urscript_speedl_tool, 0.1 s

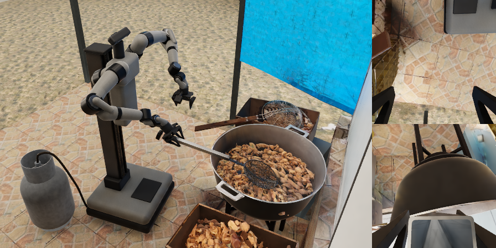R -30 1110 1453, 65 75 -14, 38 -17 91, 52. L -15 1091 1792, -2 100 0, -93 -2 37, 89. Camera 1892, 0 56 83, 100 0 0

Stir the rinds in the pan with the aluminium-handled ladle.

speedl(in_tool([0.004, 0.002, 0.008, 0.02, -0.03, 0.01]), a=5) # right
rq_move(133) # right
speedl(in_tool([0.000, 0.000, 0.000, 0.00, 0.00, 0.00]), a=5) # left
rq_move(2) # left
